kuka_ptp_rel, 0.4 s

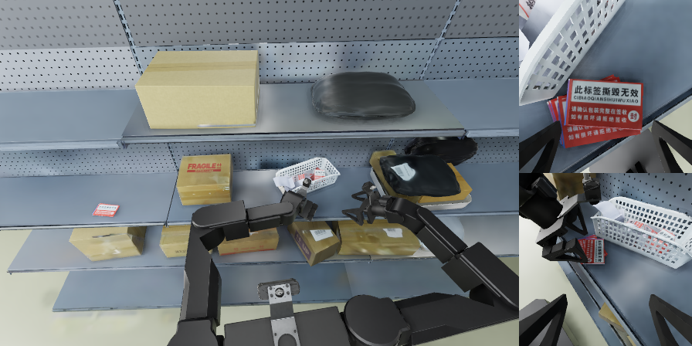R joints -73 87 71 -106 -90 27 32, 522 -332 131, 61 62 -50, 72 -70 1, 83. L joints 85 4 -88 84 82 49 -63, 597 -172 38, 40 -31 -86, -62 -78 -1, 91. Torso joints 40. Base. Camera -4 64 925, 68 -9 -73, -14 -99 -2

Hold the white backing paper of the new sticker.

R: PTP_REL {A1 0.06, A2 0.50, A3 0.23, A4 -0.67, A5 0.02, A6 -0.08, A7 0.00}
R: GRIP(84.5)
L: PTP_REL {A1 -0.49, A2 0.23, A3 0.39, A4 -0.75, A5 -0.10, A6 -0.13, A7 -0.02}
L: GRIP(92.3)
